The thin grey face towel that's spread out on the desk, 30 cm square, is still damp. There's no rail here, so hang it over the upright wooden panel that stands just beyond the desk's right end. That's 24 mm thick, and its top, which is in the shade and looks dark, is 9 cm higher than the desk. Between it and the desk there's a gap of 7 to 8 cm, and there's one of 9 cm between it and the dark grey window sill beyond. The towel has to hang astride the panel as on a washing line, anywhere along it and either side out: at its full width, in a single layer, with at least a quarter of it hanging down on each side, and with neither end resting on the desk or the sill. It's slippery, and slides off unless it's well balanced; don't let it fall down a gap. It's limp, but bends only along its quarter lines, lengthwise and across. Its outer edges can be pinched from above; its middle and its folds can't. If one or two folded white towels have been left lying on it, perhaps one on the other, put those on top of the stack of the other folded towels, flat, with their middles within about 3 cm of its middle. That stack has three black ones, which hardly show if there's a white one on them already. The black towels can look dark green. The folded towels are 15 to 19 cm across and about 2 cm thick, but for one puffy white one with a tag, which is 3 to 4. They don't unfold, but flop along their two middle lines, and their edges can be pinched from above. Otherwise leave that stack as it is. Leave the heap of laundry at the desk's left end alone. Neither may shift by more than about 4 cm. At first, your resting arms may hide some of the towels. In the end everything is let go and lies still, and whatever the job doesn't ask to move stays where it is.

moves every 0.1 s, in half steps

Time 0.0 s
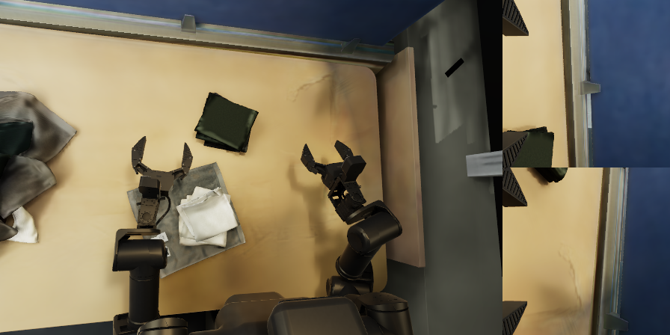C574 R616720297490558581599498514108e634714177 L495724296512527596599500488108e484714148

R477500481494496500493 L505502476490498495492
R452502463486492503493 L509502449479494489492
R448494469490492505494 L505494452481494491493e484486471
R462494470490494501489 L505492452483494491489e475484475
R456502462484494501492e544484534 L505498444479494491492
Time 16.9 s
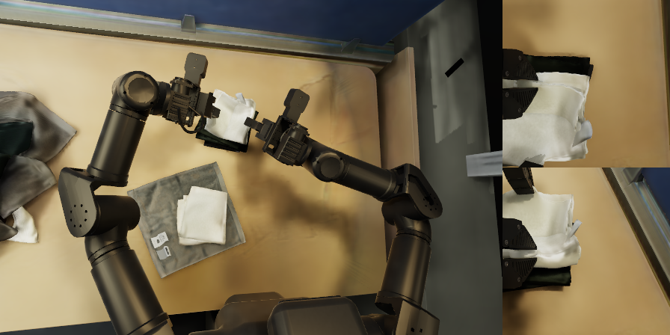C574 R558719307481589541591532474010e645660241 L529724313535593512591469473009e470665241

R508530500 L504520500e488488499
R510526499 L490520503
R510524497 L492518500
R510518499 L498510500
R508516500 L498512500
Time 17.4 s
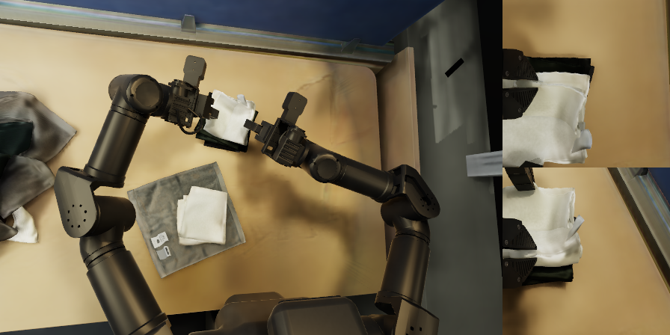C574 R559724306481589541591532474010e645661241 L528728313534593512591470473009e469664240

R510516499 L496514500e490486501
R512520497 L496514500e490484501
R510520497 L494514498
R508516498 L498510496
R506510498 L500506496
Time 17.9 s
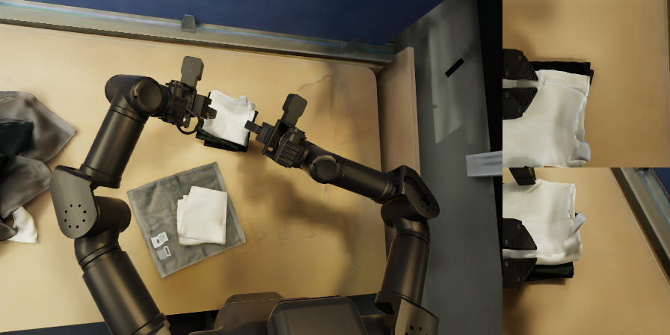C574 R560726306481589541591531474010e646662240 L527730314535593513591469473009e467662240

R504508500 L502506496
R504506500 L502504496
R504506500 L502504496
R504506500 L502504496
R504504500 L502504496
R504504500 L502502496
R504500502
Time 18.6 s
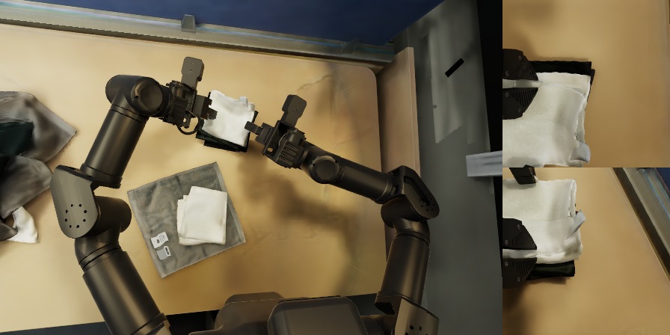C574 R560727306481589541591531474010e646663240 L527731314535593512591469473009e467662240

hold
hold
hold
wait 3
R502498502502500500534 L500500500498500500535
R500498502502500500534 L500500500500500500535
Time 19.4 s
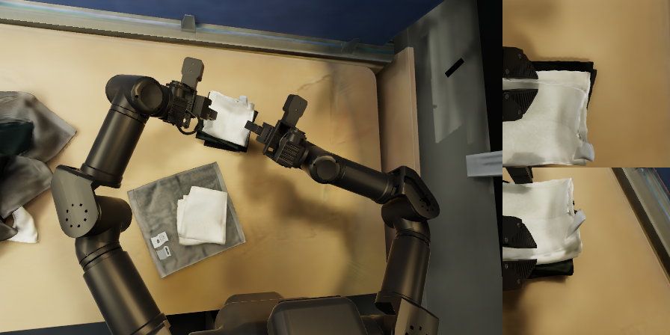C574 R561727307482589541591531473023e647663240 L527731313534593511591469473021e468662240

R498500500500500500528 L500500502500498500529
R494500496500498500512 L500498504500498500513
R494500496 L500498504
R496502496 L502496502
R496502496
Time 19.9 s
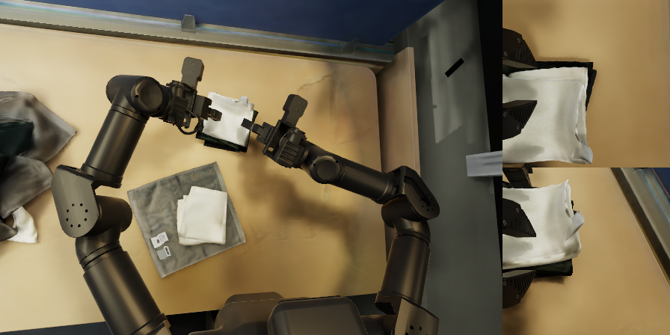C574 R561727306481589541591531474043e647662240 L527731313534593511592469474042e468662240

R498502498
R512456495 L488454505
R524412493 L478408507
R518424505 L481428513
R506468506 L488478509
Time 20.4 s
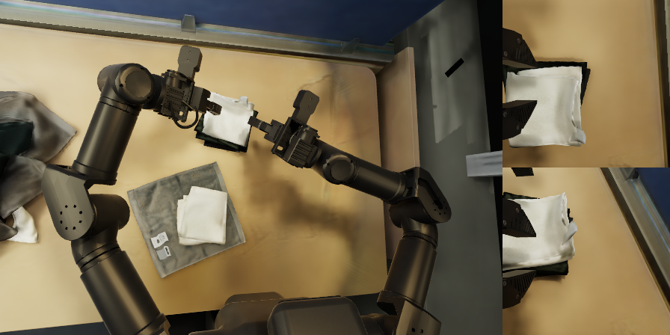C574 R563716306481589541591531474043e650658239 L525719314535593512591469474042e467656241

L494506498
L498504498
L498504498
L498504498
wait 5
R494500470500498500500 L492500470502498500500
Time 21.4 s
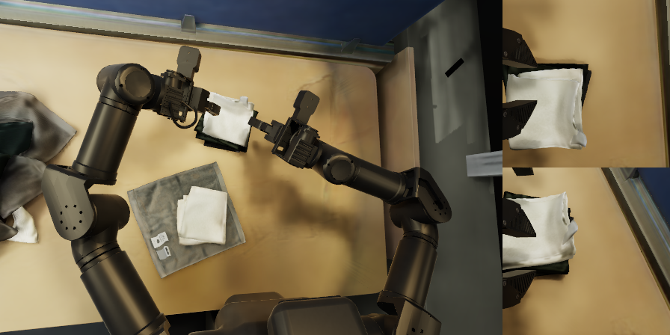C574 R563716304481589541591531474043e650658239 L524719313534593512592469474042e465657240

R487498443500494502500 L485498443504494500500
R482500433500492502500 L480502433504494500500
R484500433500492502500 L488498431504496500500
R482500427500492502500 L486496429504494502500
R484502431500492502500 L486498431504494502500
